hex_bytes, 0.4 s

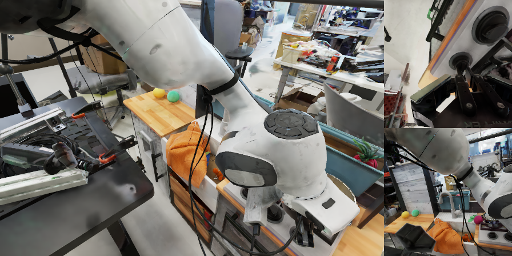R 277 477 222, 39 92 -2, 32 -11 94, 15. Camera 633, 0 60 80, 100 -1 0

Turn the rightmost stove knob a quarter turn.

80280E8057288504ABBF5
